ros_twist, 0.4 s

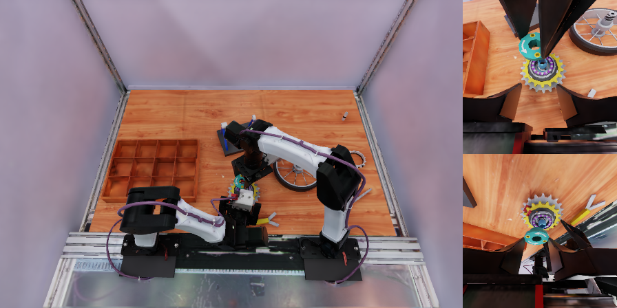R 209 -11 107, -1 0 -100, -83 -56 1, 54. L 144 1 46, 93 -12 -34, -16 -98 -8, 82. Camera -181 8 936, 51 3 -86, 2 -100 -2

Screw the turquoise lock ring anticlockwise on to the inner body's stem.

right_twist: {linear: {x: -0.002, y: -0.001, z: -0.004}, angular: {x: 0.00, y: 0.02, z: -0.02}}
right_gripper: {position: 0.013}
left_twist: {linear: {x: 0.000, y: -0.001, z: -0.007}, angular: {x: 0.01, y: -0.01, z: 0.00}}
left_gripper: {position: 0.082}
